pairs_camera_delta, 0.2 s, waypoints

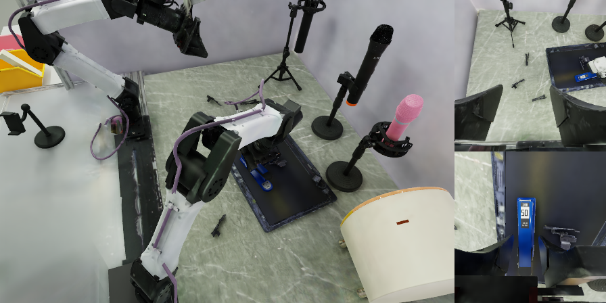R 89 38 849, -24 29 92, 86 -38 35, 49. L -78 -321 840, 85 14 52, 27 72 -64, 86. Camera 741, 1 -61 -79

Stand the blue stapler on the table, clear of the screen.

R: position x=+0 y=+4 z=+4 rotation rx=-0.2 ry=+0.8 rz=+0.2 grip=-26 | L: position x=+0 y=+0 z=+0
